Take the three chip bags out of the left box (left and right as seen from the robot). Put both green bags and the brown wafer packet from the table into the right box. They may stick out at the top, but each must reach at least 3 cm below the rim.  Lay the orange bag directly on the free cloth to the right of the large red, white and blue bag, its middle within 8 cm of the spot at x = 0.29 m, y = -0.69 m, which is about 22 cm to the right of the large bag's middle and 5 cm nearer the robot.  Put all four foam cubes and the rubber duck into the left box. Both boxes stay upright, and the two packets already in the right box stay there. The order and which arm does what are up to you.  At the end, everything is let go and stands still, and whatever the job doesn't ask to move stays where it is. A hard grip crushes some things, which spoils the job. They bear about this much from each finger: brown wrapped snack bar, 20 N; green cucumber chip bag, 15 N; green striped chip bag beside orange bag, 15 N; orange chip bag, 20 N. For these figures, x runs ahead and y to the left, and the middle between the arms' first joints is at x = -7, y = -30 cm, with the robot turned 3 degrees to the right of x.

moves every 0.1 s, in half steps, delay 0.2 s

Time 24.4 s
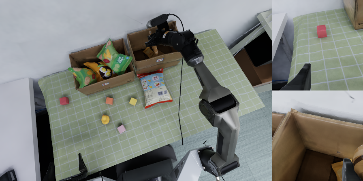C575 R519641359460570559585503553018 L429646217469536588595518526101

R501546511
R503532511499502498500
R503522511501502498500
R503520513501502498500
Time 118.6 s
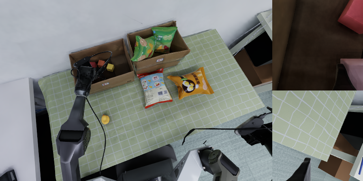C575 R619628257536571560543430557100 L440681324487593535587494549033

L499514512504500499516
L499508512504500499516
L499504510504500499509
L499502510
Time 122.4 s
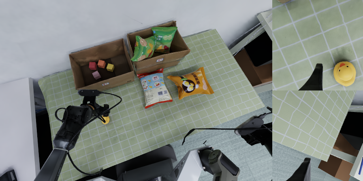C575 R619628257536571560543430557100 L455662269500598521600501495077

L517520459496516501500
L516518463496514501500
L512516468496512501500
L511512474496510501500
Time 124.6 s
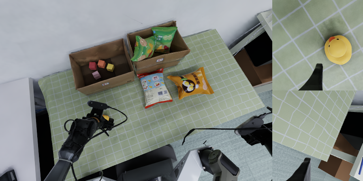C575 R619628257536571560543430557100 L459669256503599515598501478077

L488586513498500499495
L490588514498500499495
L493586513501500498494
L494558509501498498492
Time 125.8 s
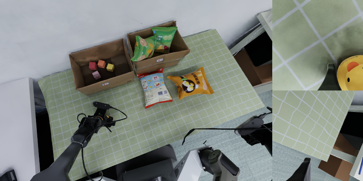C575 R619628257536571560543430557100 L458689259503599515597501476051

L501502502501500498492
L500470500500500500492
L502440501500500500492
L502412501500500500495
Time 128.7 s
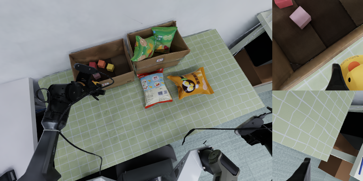C575 R619628257536571560543430557100 L454645296512592539596500470042

L497496582510506492500
L497506582510506494500
L497532574508504494500
L498556564505504495500
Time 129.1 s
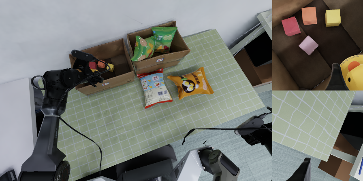C575 R619628257536571560543430557100 L453641310515588545595500468042

L499568558503504495500
L499578551
L499580545
L500578541
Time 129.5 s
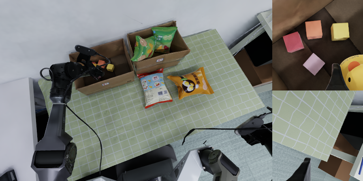C575 R619628257536571560543430557100 L452650320517587545594499466042

L500580539
L500580539
L501576537
L501554529
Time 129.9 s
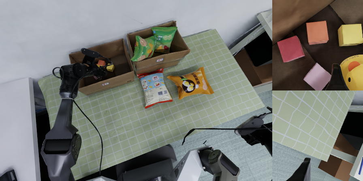C575 R619628257536571560543430557100 L452664325518587545594499465042

L502544525
L500538523
L501534521507500498500
L501532519
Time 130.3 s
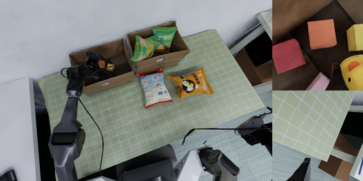C575 R619628257536571560543430557100 L452674328518587545594498465042

L502528517
L502524515
L501520513
L501518513
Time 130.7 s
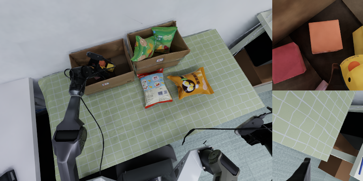C575 R619628257536571560543430557100 L452679330518587546594499465043

L500518515
L500518515
L501512511502500499516
L502508507502500499516
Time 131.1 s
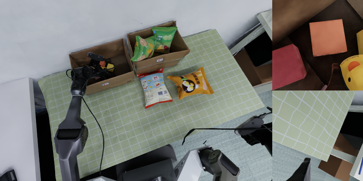C575 R619628257536571560543430557100 L452682331518587546594499465043

L503506505501500498509
L501508502
L502508501
L502508499
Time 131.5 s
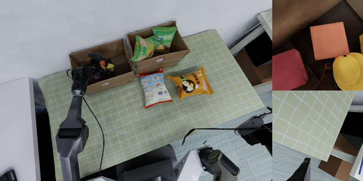C575 R619628257536571560543430557100 L452682332518586547594499465057

L501508498
L500506500
L500506500
hold
hold
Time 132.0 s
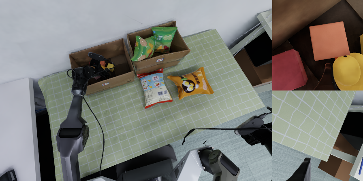C575 R619628257536571560543430557100 L452683332518586547594499465057

hold
L500454484
L500408467
L501370457
L501348457
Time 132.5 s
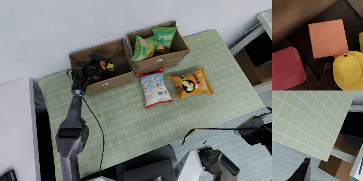C575 R619628257536571560543430557100 L452681331519587546594498465057

L500346452
L499354448
L498366437
L496372429
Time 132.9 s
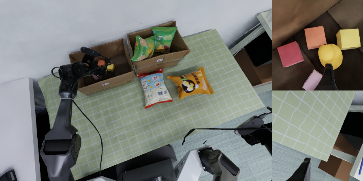C575 R619628257536571560543430557100 L453657325520586547593498464057

L495370433503498503500
L495366439508498502500
L494410461506498502500
L493454480
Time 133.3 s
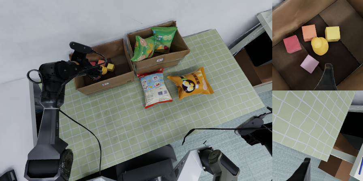C575 R619628257536571560543430557100 L454635315520585549593498464057

L494486492
L495496497
L494494498
L494494498
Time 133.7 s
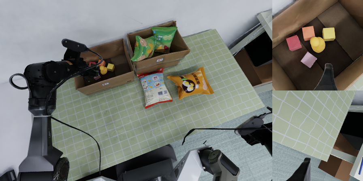C575 R619628257536571560543430557100 L453627311520584550593498464057

L496494499
L496494499
L498494499
L500496500
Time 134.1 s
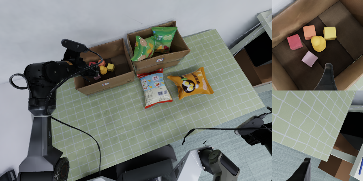C575 R619628257536571560543430557100 L453627311519585550594499465057

L500496500
L500496500
hold
hold
hold
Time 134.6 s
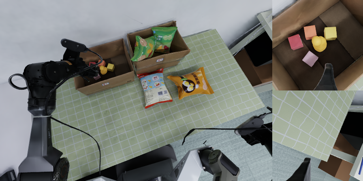C575 R619628257536571560543430557100 L453626311519584550594499465057

hold
hold
hold
hold
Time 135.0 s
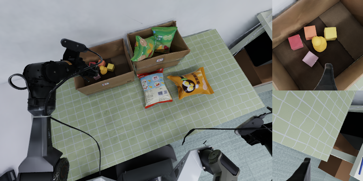C575 R619628257536571560543430557100 L453626311519584550594499465057

hold
hold
hold
hold
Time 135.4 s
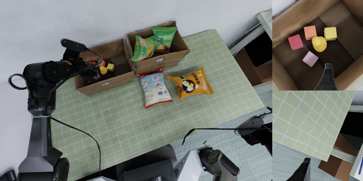C575 R619628257536571560543430557100 L453626311519584550594499465057

hold
hold
hold
hold
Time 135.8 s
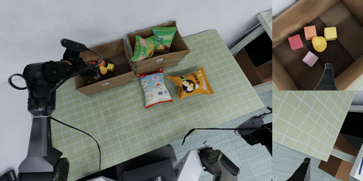C575 R619628257536571560543430557100 L453626311519584550594499465057

done
